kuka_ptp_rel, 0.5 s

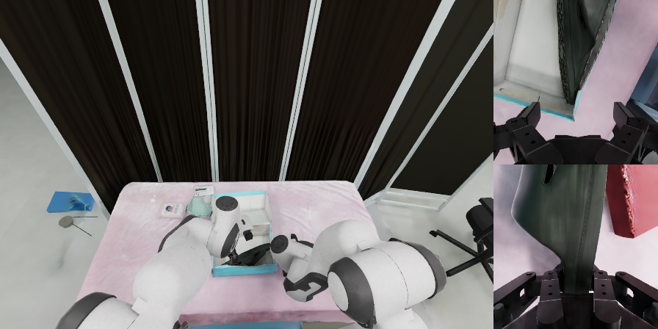R joints 1 1 13 -162 -50 148 12, 320 -216 62, 2 -41 -91, 5 -91 41, 17. L joints -5 -19 -19 -155 -8 136 5, 357 96 200, 0 1 -100, -92 -39 0, 85. Camera -106 48 1165, 70 -2 -71, 0 -100 2

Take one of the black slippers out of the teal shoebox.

R: PTP_REL {A1 0.07, A2 0.01, A3 0.07, A4 0.03, A5 -0.47, A6 -0.13, A7 0.63}
R: GRIP(62.2)
